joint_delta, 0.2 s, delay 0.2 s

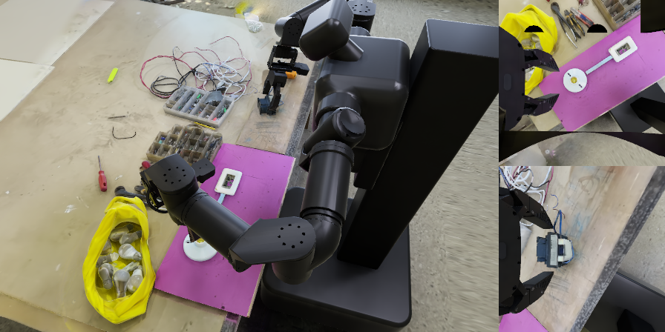R joints -93 -93 112 -128 79 -57 27, 292 -340 48, 24 10 -97, -44 90 -2, 107. L joints 61 87 60 -116 -4 -8 -87, 330 403 169, 0 0 -100, -83 55 0, 62. Camera 30 816 995, 19 -63 -75, -96 -29 0

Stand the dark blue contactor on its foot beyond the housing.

R511516512514513522494499 L500500500500500500500501
